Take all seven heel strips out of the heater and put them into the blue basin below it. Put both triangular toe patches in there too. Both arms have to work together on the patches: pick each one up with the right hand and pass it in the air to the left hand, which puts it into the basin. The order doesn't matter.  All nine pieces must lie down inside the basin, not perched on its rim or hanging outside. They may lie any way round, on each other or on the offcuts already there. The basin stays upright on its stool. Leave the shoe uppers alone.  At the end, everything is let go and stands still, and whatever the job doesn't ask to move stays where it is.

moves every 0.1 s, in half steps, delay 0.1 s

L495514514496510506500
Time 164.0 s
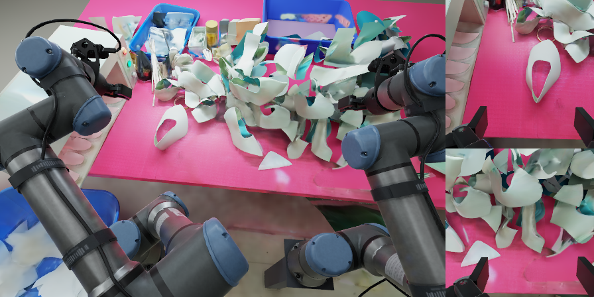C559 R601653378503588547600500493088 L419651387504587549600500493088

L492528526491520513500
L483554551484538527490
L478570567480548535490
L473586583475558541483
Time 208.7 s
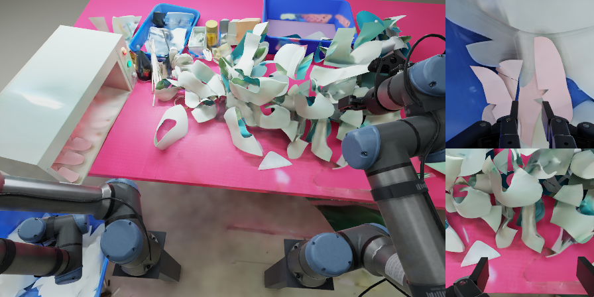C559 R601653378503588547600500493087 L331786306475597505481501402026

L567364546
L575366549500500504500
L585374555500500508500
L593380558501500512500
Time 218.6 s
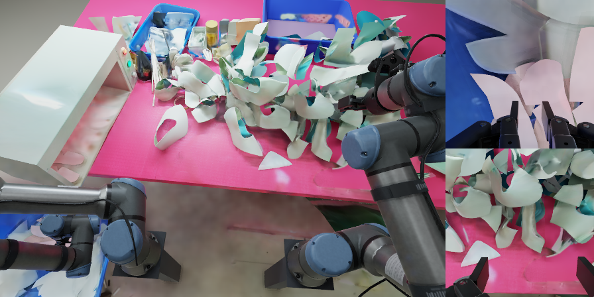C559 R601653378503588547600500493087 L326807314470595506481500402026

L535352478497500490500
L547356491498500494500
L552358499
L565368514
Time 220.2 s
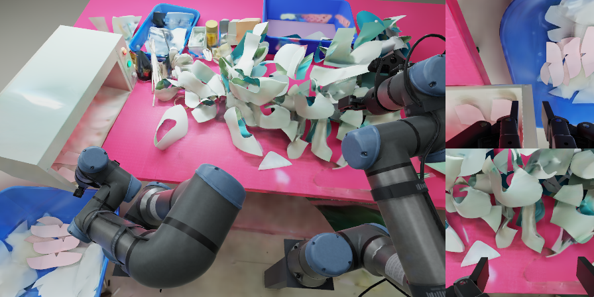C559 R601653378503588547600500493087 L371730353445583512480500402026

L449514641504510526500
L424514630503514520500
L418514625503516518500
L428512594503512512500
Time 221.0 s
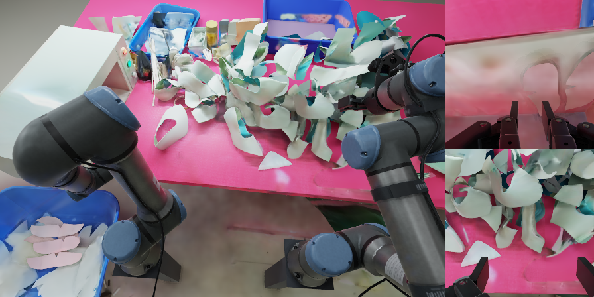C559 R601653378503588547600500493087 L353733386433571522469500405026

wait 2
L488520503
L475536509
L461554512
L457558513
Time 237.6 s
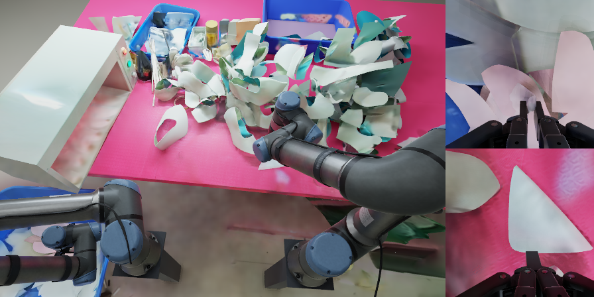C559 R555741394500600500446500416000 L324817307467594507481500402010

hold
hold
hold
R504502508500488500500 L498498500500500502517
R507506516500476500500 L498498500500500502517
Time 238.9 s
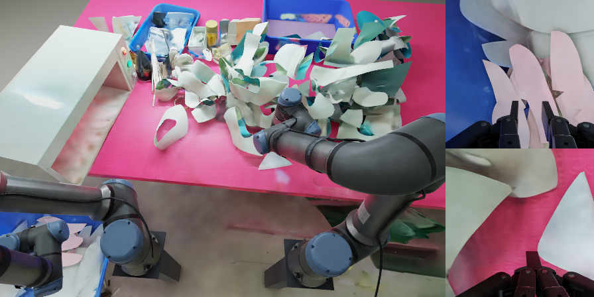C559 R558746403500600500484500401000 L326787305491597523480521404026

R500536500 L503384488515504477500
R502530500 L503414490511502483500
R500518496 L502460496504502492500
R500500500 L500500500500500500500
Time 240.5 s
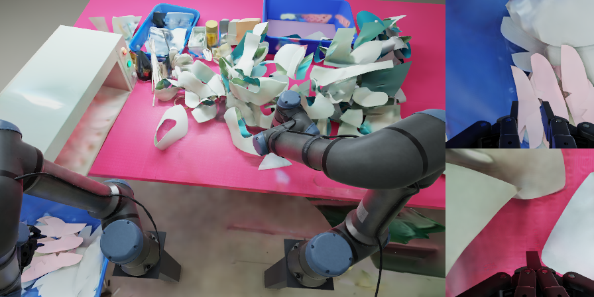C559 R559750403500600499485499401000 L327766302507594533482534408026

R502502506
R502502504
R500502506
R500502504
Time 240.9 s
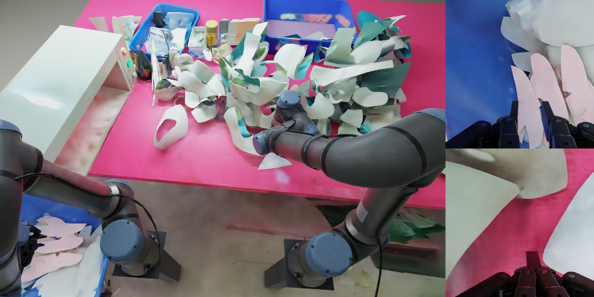C559 R559750403500600499485499401000 L327766302507594533482534408026

R500504506
R500502504
R500504506
R500502504
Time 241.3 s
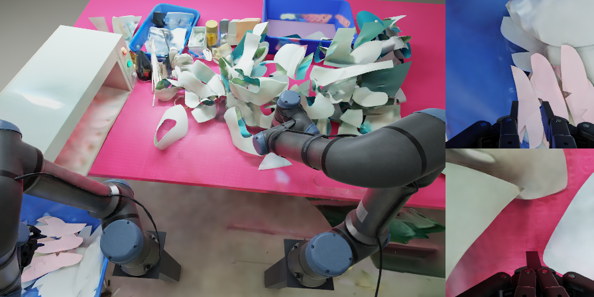C559 R559750403500600499485499401000 L327766302507594533482534408026

R498504506
R500502504
R498504508
R498502508
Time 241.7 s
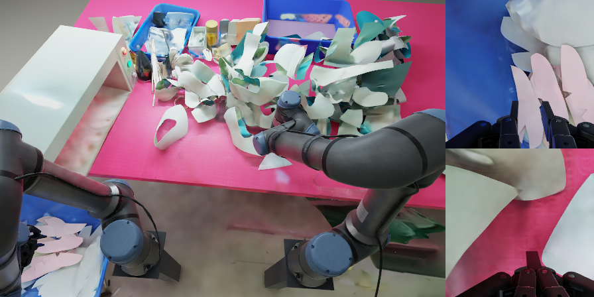C559 R559750404500600499485499401000 L327766302507594533482534408026

R498502506
R498504508
R498502506
R498502506
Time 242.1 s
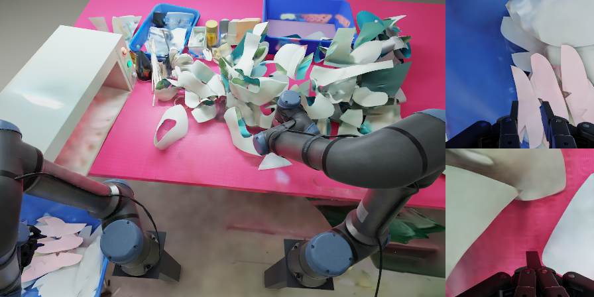C559 R559750403500600499485499401000 L327766302507594533482534408026

R498502506
R498504508
R498502504
R496504508
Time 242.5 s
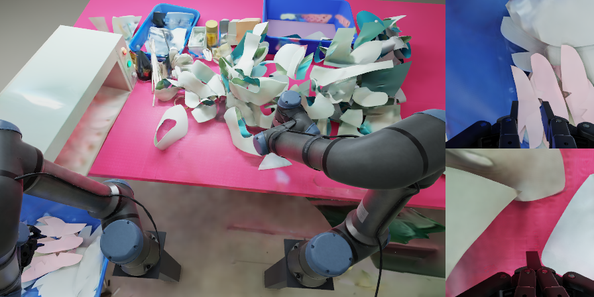C559 R559750403500600499485499401000 L327766302507594533482534408026

R498502508
R498502506
R498502508
R498502506
R498502508
R498502506
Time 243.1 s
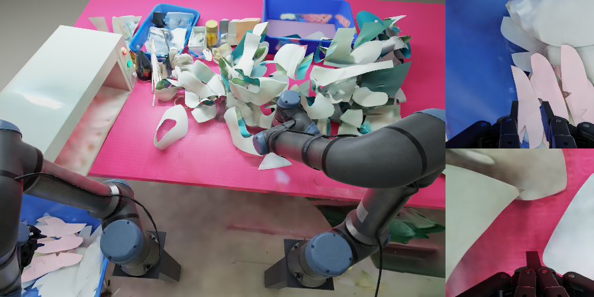C559 R559750403500600499485499401000 L327766302507594533482534408026

R498504508
R498502504
R498504508
R498502506
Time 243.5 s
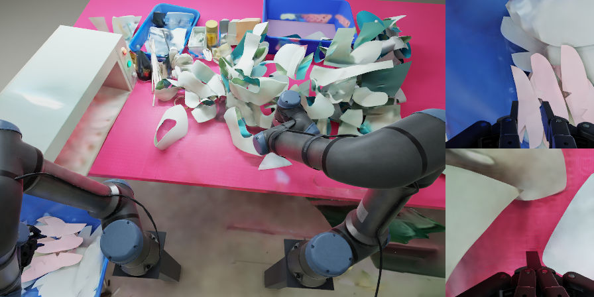C559 R559750403500600499485499401000 L327766302507594533482534408026

R500500508
R499500510
R497500510
R500500506
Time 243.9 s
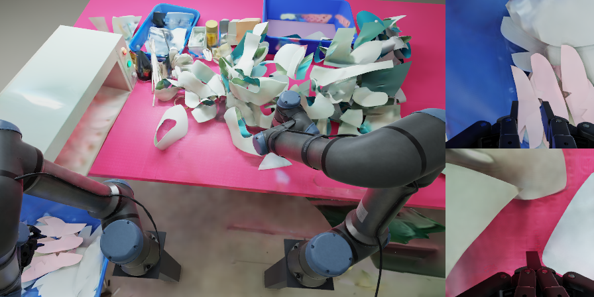C559 R559750403500600499485499401000 L327766302507594533482534408026

R498502508
R500500506
R498502508
R500500506
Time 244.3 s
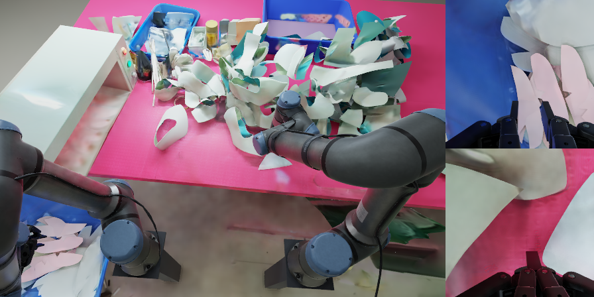C559 R559750403500600499485499401000 L327766302507594533482534408026

R498502508
R498502506
R498502508
R498502506
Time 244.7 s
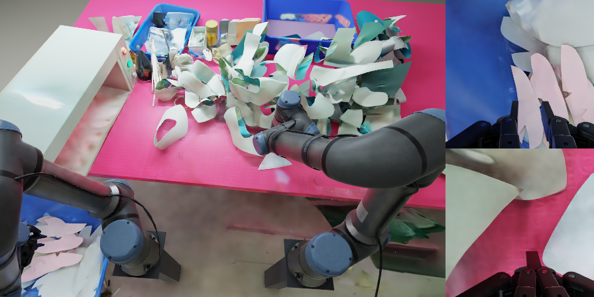C559 R559750403500600499485499401000 L327766302507594533482534408026

R498504508
R498502506
R498504508
R498502506
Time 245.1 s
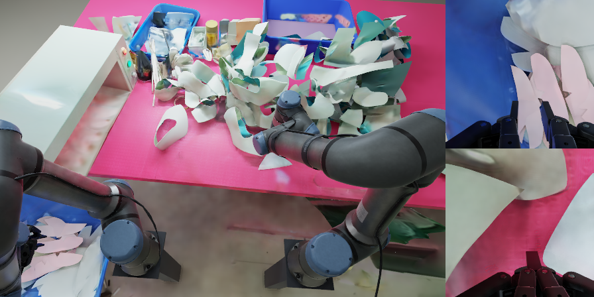C559 R559750403500600499485499401000 L327766302507594533482534408026

R500502508
R502500508
R502500506
R502500508
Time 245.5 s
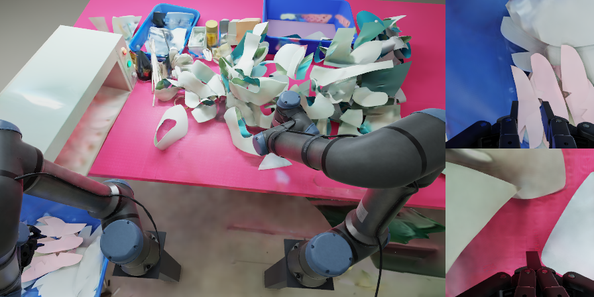C559 R559750403500600499485499401000 L327766302507594533482534408026

R502500506
R500502508
R500500506
R500502508
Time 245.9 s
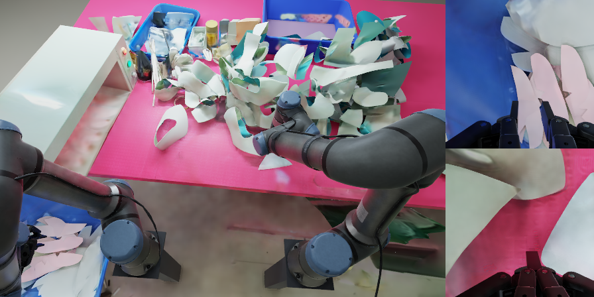C559 R559750403500600499485499401000 L327766302507594533482534408026

R500500506
R500502508
R500502504
R500502508
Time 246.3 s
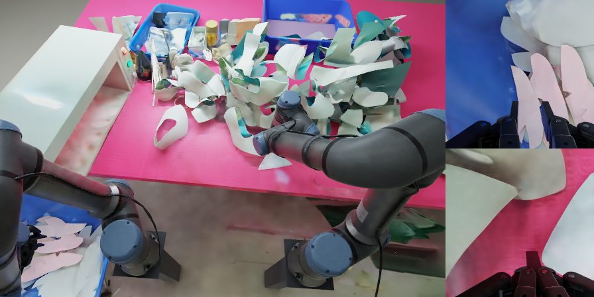C559 R559750403500600499485499401000 L327766302507594533482534408026

R500502504
R498502506
R498502506
R502502506
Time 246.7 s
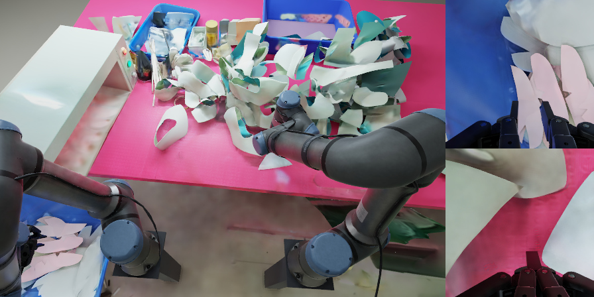C559 R558750404500600499485499401000 L327766302507594533482534408026

R502500504
R502502508
R502500504
R500502506
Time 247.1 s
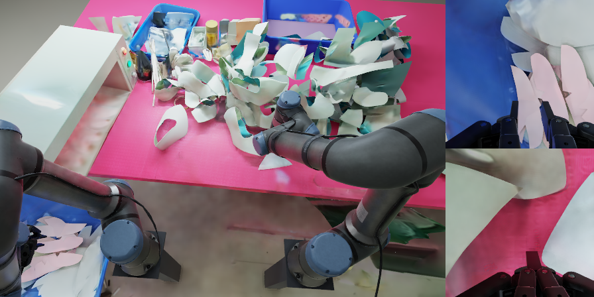C559 R559750403500600499485499401000 L327766302507594533482534408026

R500502504
R500502508
R500500504
R498504508
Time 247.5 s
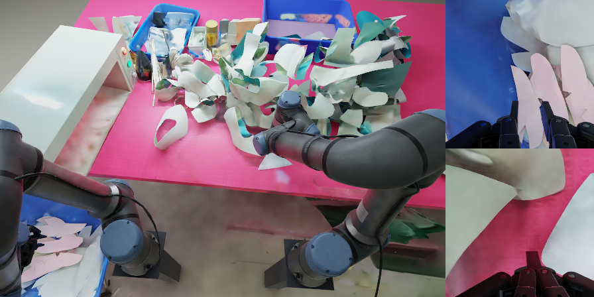C559 R559750403500600499485499401000 L327766302507594533482534408026

R500502508
R500502506
R498504508
R500502504
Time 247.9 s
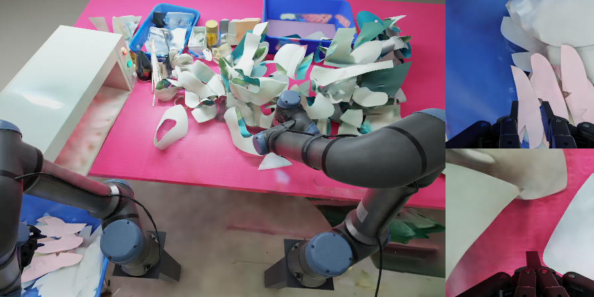C559 R559750404500600499485499401000 L327766302507594533482534408026

R500502506
R500502506
R498504506
R498502504
R498504508
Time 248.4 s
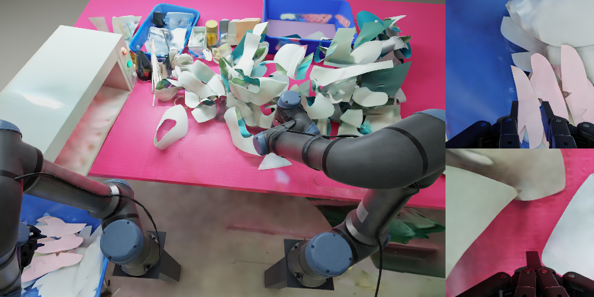C559 R559750403500600499485499401000 L327766302507594533482534408026

R498502504
R498504508
R498502508
R498502506
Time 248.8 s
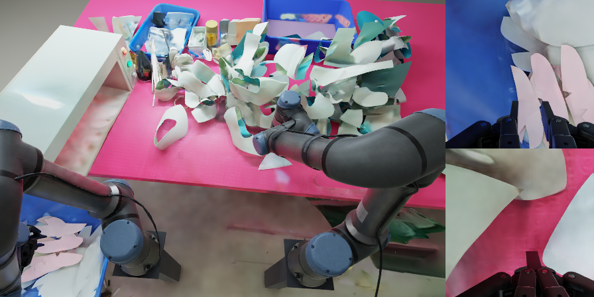C559 R559750403500600499485499401000 L327766302507594533482534408026

R498502508
R498502506
R498504508
R498502504
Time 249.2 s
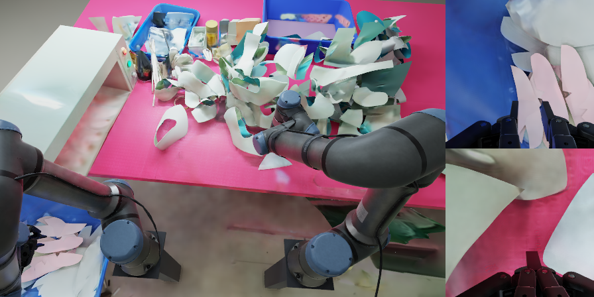C559 R559750403500600499485499401000 L327766302507594533482534408026

R498504508
R498502504
R494504506502486500500
R500500500500500500500
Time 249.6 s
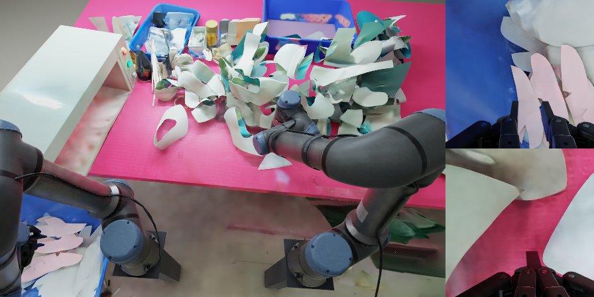C559 R559750403500600499486499401000 L327766302507594533482534408026

R500500500500500500500
R510496501500508500500
R508496502500506500500
R508498500
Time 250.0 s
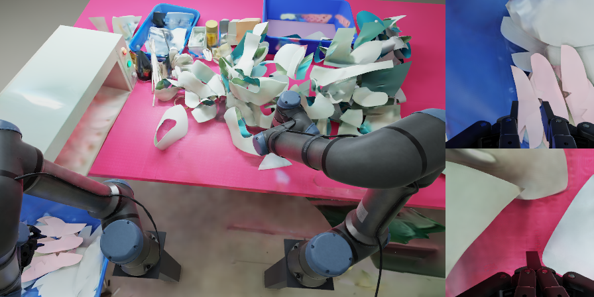C559 R559750403500600499487499401000 L327766302507594533482534408026

R506500502
R504500502
R504500502
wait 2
R504494498
R504490496
R502490498508494500500
R498494498516488501500
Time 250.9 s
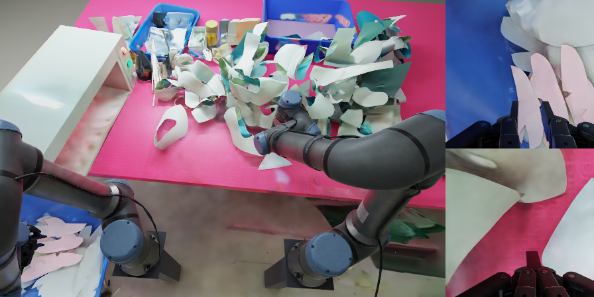C559 R560749403500600500487500401000 L327766302507594533482534408026

R492496500526482500500
R490496497528480500500
R490498497530478500500
R492498498530478500500
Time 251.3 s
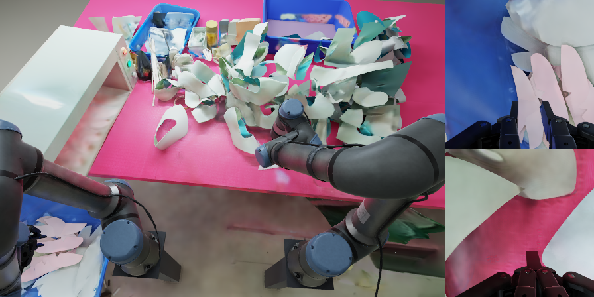C559 R559748403499599515498515401000 L327766302507594533482534408026

R492498500530478500500
R492496500530478500500
R494502500522484499500
R494508500514490501500
